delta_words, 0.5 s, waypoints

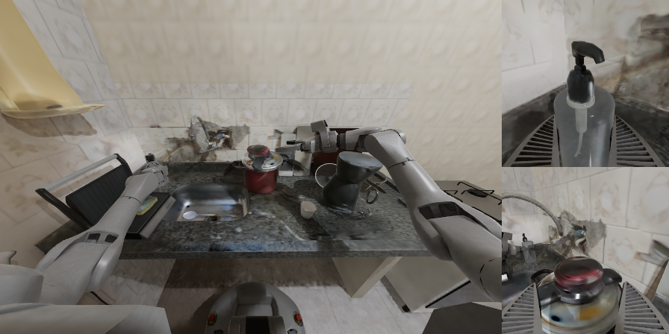R 166 264 675, -77 31 55, 59 2 81, 119. L -575 443 740, -53 35 77, 83 0 56, 80. Base. Camera 548, 0 50 87, 100 0 0

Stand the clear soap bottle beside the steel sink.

R down 1 tipaway 0 open 1 L right 70 up 50 near 20 tipaway 1 cw 12 close 41 B500500500
